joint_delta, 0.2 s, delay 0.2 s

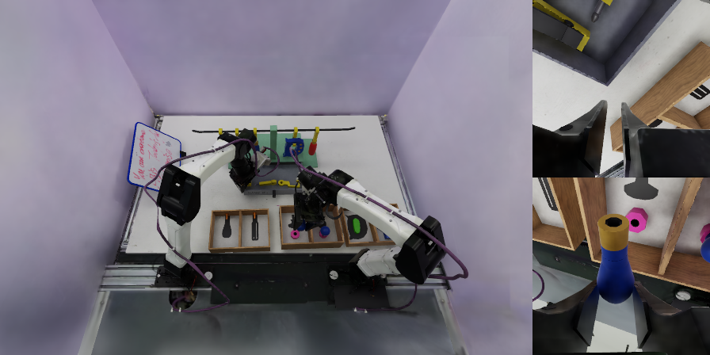R joints 40 77 62 -63 -14 41, 137 -104 131, -1 31 -95, 2 -95 -31, 35. L joints -29 116 95 -65 12 22, 315 109 77, -4 -20 -98, -78 -61 16, 16. Camera -165 7 950, 52 1 -86, 0 -100 -1

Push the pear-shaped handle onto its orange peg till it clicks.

R525517510515506524465 L596421370554606393493
